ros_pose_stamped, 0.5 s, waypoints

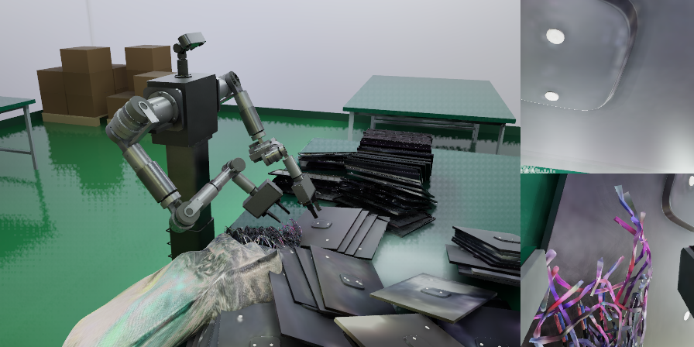R 441 -21 87, 68 27 -68, 66 19 73, 46. L 564 74 83, 52 -1 -85, -7 100 -6, 80. Camera 944 -1677 905, -32 88 -34, 94 34 0
right_pose: {position: {x: 0.4413, y: -0.0207, z: 0.0866}, orientation: {x: 0.539, y: 0.743, z: 0.338, w: 0.211}}
right_gripper: {position: 0.0459}
left_pose: {position: {x: 0.5638, y: 0.0744, z: 0.0833}, orientation: {x: -0.043, y: 0.962, z: -0.017, w: 0.269}}
left_gripper: {position: 0.0800}

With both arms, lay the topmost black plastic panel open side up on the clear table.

right_pose: {position: {x: 0.4412, y: -0.0207, z: 0.0866}, orientation: {x: 0.539, y: 0.742, z: 0.338, w: 0.211}}
right_gripper: {position: 0.0439}
left_pose: {position: {x: 0.5608, y: 0.0501, z: 0.0789}, orientation: {x: 0.057, y: 0.956, z: 0.000, w: 0.288}}
